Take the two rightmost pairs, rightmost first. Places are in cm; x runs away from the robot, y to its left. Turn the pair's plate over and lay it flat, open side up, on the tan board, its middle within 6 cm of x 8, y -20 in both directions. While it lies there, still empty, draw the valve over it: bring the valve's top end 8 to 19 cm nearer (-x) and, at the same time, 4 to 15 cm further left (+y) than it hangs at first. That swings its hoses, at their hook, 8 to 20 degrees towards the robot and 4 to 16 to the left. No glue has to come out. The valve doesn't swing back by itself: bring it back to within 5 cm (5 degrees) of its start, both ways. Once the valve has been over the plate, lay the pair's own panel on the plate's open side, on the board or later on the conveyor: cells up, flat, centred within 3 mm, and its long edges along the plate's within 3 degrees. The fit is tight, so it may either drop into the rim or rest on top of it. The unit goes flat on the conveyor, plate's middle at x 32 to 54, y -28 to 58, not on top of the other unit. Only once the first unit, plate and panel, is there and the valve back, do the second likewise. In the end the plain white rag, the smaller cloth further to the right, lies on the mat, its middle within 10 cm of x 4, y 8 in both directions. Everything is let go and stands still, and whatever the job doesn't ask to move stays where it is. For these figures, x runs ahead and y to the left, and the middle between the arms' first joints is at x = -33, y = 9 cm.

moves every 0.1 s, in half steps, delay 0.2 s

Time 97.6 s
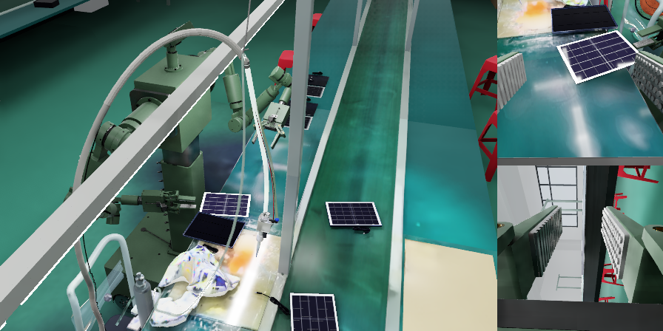C535 R443823639600500493500600501034e357784582 L514777678459549423412500547084e495783749

R531500500 L461498421510502493500
R535500499498502501500 L450498402512502492500
R537500498 L442496389514502492500
R529498498 L439496386514502492500
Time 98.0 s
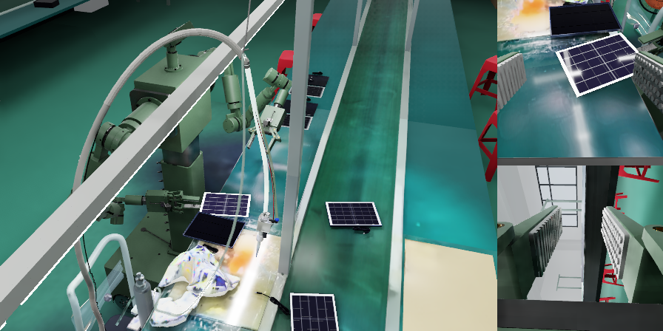C535 R448823639600500493500600501034e359785581 L508777665461555427412500547084e492781742

R520498498 L441494386514504492500
R512500499499502498466 L441496386516504491500e523462456
R504500499499502498466 L441496386516502489500e534454457
R500500500500500500476 L445498391516502489500
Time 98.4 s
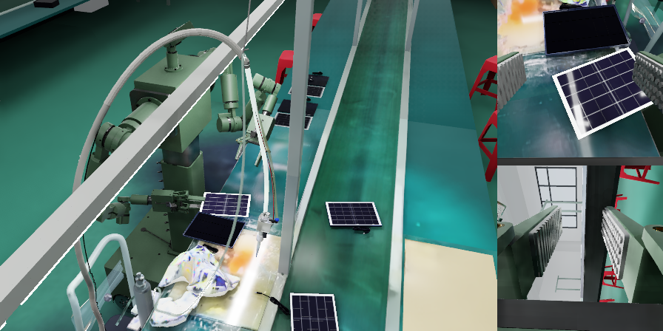C535 R453823639600500492500600500029e361786581 L495776640463565434412499548084e490775729

L445496391514502492500
L454494409510502493500e524432452
L464496429509502493500e534436466
L482500459507502494500
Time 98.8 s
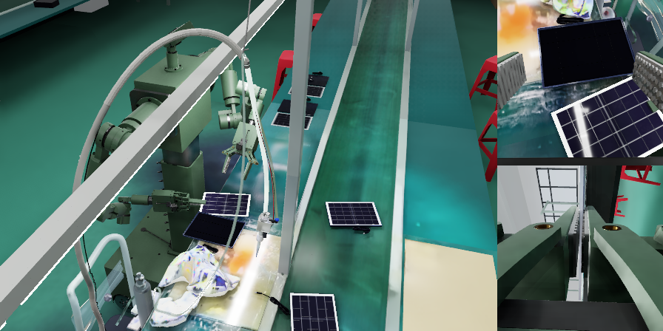C535 R454823639600499492501600500002e362786582 L485776619467574441413499549084e493765718

L490498480
L496498493e519486501
Le520490505
L504502501
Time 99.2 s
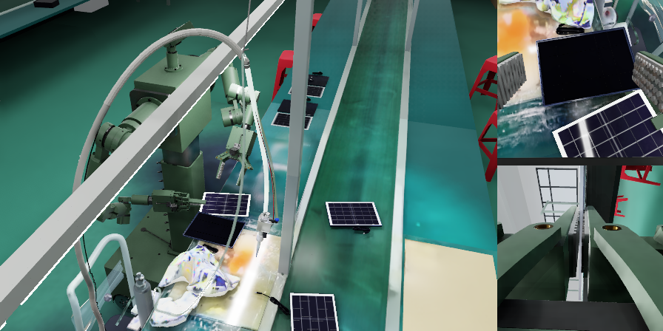C535 R454823639600499492501600500002e362786582 L479775608468577445413500550084e498756713

hold
hold
hold
hold
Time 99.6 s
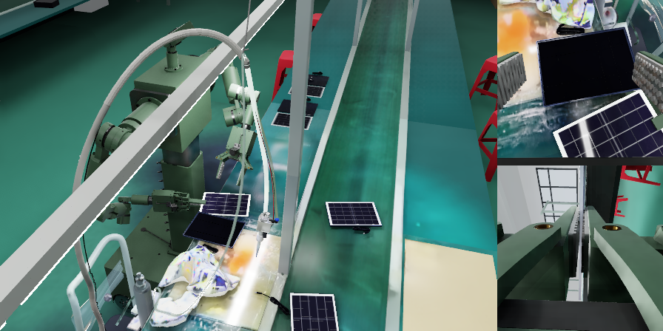C535 R454823639600499492501600500002e362786581 L480775608468577445413500550084e500755714

R502498506500496500498
R505496511500490500498
R505482511500488500498
R503468512500490500498
R500452500
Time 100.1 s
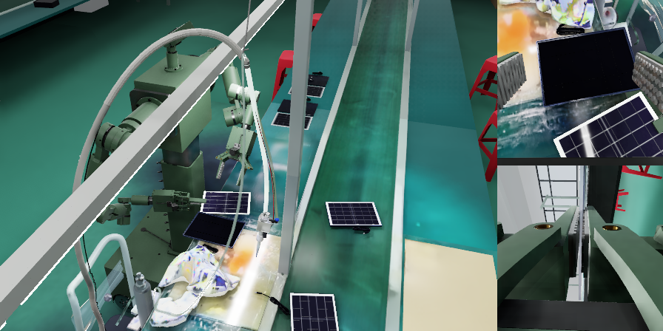C535 R454823640600500496500600500002e362786579 L480775608468577445413500550084e500755714

R499438488501502502498
R492450463502510506498
R488464443502514506498
R484484421502518508498
